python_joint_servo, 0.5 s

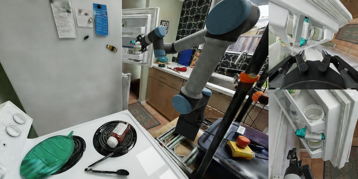R joints -197 -99 122 -179 -91 74, 575 -37 444, 88 -28 -39, -44 -15 -88, 68. Camera -79 753 518, 58 -68 -44, -75 -67 5
arm.servo_j([-3.434, -1.728, 2.122, -3.129, -1.586, 1.296])
arm.gripper.move(0.068)

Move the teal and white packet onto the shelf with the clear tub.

arm.servo_j([-3.333, -1.536, 2.107, -3.510, -1.813, 1.472])
